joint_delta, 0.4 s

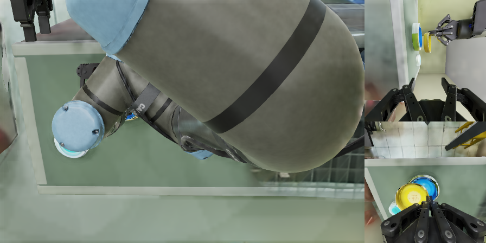R joints -266 -123 -117 -19 98 140, -583 -251 -41, -16 -15 -98, 71 -71 -1, 3. L joints 128 -173 -98 91 96 -90, -600 -29 -63, -71 -71 0, 0 0 100, 74. Camera -188 -180 852, -34 -20 -92, 67 -74 -9

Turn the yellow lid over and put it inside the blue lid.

R517511463544517517497 L500500500500500500501
